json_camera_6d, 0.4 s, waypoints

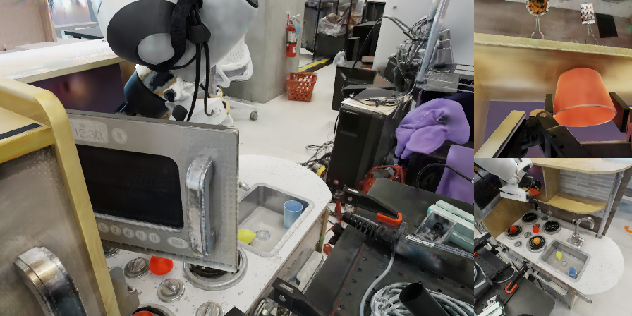R -214 -32 576, -64 50 58, -39 44 -81, 58. Camera 524, 0 -88 -48
{"arm": {"position": [-0.214, -0.032, 0.576], "rotation": [0.665, 0.743, 0.081, -0.393, 0.440, -0.807], "gripper": 0.058}}

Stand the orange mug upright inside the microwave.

{"arm": {"position": [-0.222, -0.025, 0.581], "rotation": [0.656, 0.751, 0.074, -0.413, 0.440, -0.797], "gripper": 0.072}}
